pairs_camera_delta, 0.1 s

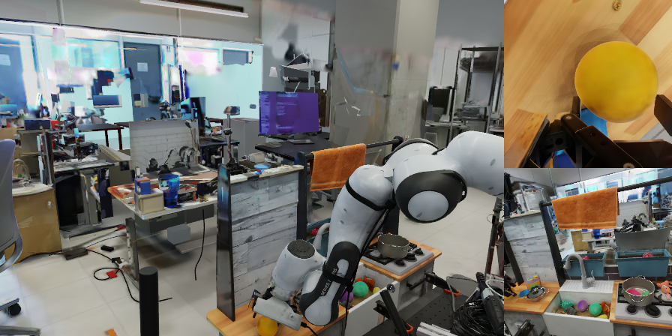R 44 483 1113, -25 79 56, -93 -35 8, 74. Camera 860, 0 -97 -23

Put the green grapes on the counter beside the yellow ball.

position x=+1 y=-1 z=-2 rotation rx=-0.3 ry=+0.1 rz=-0.3 grip=+1
